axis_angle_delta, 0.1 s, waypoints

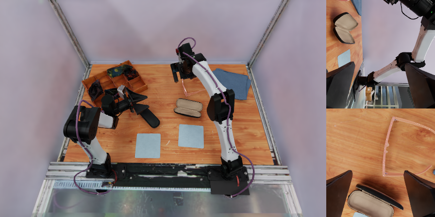R 507 -95 129, 48 15 -86, 31 -95 0, 88. L 327 113 156, 51 -86 -2, 3 0 100, 88. Camera -183 -6 952, 51 3 -86, 2 -100 -2

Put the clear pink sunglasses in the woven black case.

right position: 0.0 0.0 -2.0; rotation: 0.53 -0.47 0.71 0.9; gripper: 4.7
left position: 0.0 0.0 0.0; rotation: 0.44 -0.53 -0.72 0.3; gripper: 8.8
